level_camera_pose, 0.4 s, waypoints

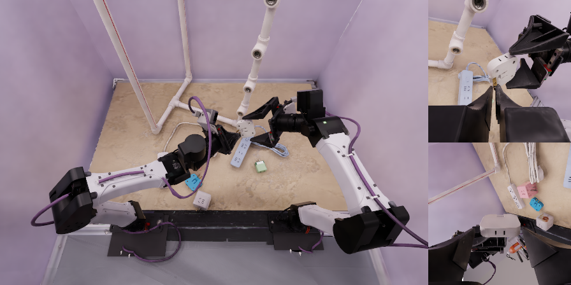R 127 578 375, -74 54 40, 36 82 -44, 84. L 77 596 359, 68 7 73, 63 -56 -53, 6. Camera 855, 0 88 48, 100 0 0
R532645344426554540536582456084 L519649340568507573563444447006

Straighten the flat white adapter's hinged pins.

R532643340423553535538582458084 L522645337575500566554443439000
